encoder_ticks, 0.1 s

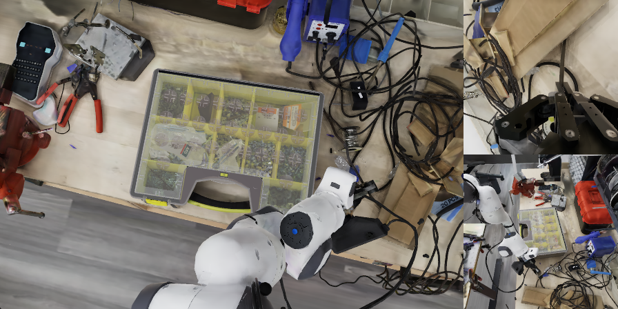R joints 32 46 -37 -133 27 201 -55, 599 -190 49, 47 -50 -73, -42 60 -68, 6. Camera 359 89 1247, 20 5 -98, 23 -97 0
2417,2569,1625,540,2355,4332,1427,6

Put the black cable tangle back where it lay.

2415,2561,1627,536,2352,4330,1425,16
